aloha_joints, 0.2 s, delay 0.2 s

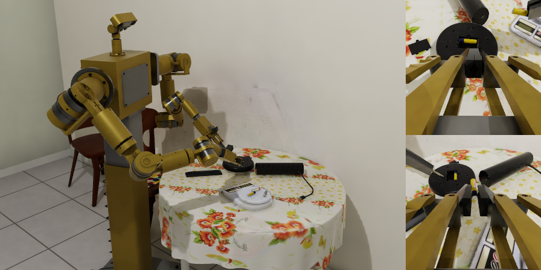R joints -47 74 47 -69 71 48 -42, 495 90 96, 21 82 -54, 97 -25 0, 10. L joints 83 93 -32 -122 38 103 -54, 393 229 75, 71 -11 -69, -7 -99 8, 0. Camera 929 -1620 875, -32 88 -34, 94 34 0
[1.447, 1.618, -0.558, -2.125, 0.658, 1.802, -0.951, 0.00, -0.829, 1.289, 0.825, -1.212, 1.243, 0.831, -0.731, 0.10]

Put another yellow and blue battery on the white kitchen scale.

[1.447, 1.618, -0.558, -2.125, 0.658, 1.802, -0.951, 0.00, -0.968, 1.032, 0.922, -1.456, 1.236, 0.795, -0.613, 0.05]
